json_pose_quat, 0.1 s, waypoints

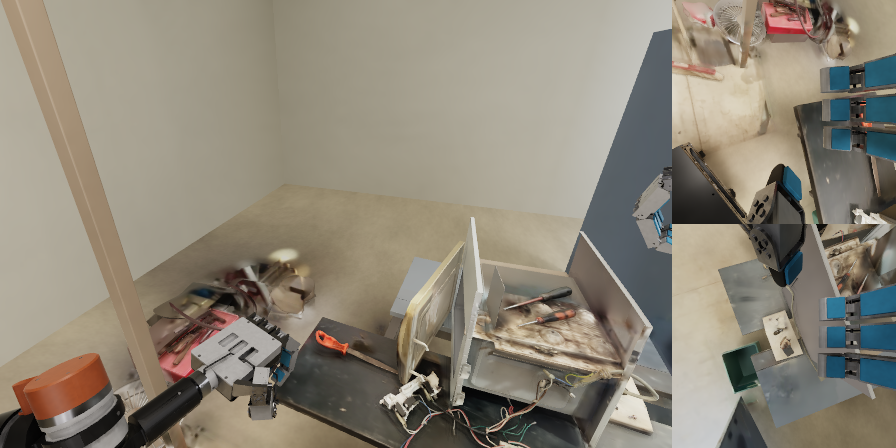R 593 -604 408, -21 -20 -96, -95 -20 25, 34, tips -99 -64 137, -99 -111 135, -73 -128 132, -46 -142 128. L 534 129 113, 5 9 -99, 100 -2 5, 41, tips -100 64 136, -102 120 137, -74 133 135, -44 142 127. Base. Camera 117 0 675, 90 1 -43, 1 -100 1
{"right": {"position": [0.593, -0.604, 0.408], "rotation": [0.146, 0.775, -0.614, -0.018], "gripper": 0.034, "thumb": [-0.099, -0.064, 0.137], "index": [-0.099, -0.111, 0.135], "middle": [-0.073, -0.128, 0.132], "ring": [-0.046, -0.142, 0.128]}, "left": {"position": [0.534, 0.129, 0.113], "rotation": [0.014, -0.714, -0.699, -0.049], "gripper": 0.041, "thumb": [-0.100, 0.064, 0.136], "index": [-0.102, 0.120, 0.137], "middle": [-0.074, 0.133, 0.135], "ring": [-0.044, 0.142, 0.127]}, "base": [0.000, 0.000, 0.000]}

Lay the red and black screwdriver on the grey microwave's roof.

{"right": {"rotation": [0.147, 0.775, -0.614, -0.018], "gripper": 0.036, "thumb": [-0.099, -0.065, 0.136], "middle": [-0.073, -0.127, 0.132], "ring": [-0.046, -0.141, 0.128]}, "left": {"position": [0.534, 0.130, 0.114], "rotation": [0.015, -0.714, -0.698, -0.049], "thumb": [-0.100, 0.065, 0.136], "index": [-0.101, 0.119, 0.137], "middle": [-0.073, 0.132, 0.134], "ring": [-0.043, 0.140, 0.126]}, "base": [0.000, 0.000, -0.029]}
